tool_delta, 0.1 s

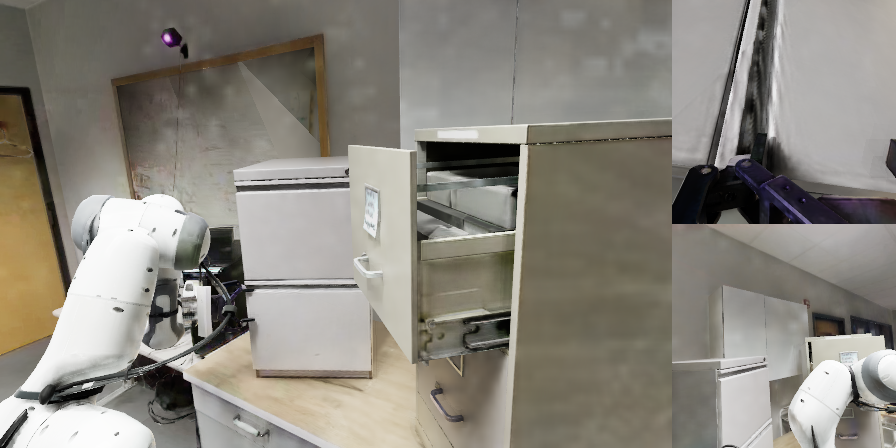R -274 501 1124, 87 14 47, -2 97 -25, 88. Camera 772, -1 23 97, 100 5 0

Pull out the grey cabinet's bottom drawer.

R493525506498499498500
